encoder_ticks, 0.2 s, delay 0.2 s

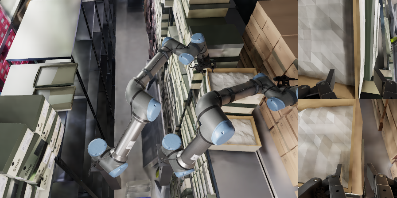R joints -162 -108 -76 -76 130 -65, 240 -841 353, 64 8 -76, -3 -99 -13, 40. L joints -136 -137 -27 -93 70 139, 431 -528 343, -10 -39 -92, 11 91 -40, 61. Camera -521 -47 1449, 57 -4 -82, -8 -100 0
207,818,1180,1180,3525,1310,40,504,489,1743,987,2845,3629,61

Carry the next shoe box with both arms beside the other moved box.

215,815,1161,1207,3524,1320,39,502,487,1733,1001,2844,3627,61
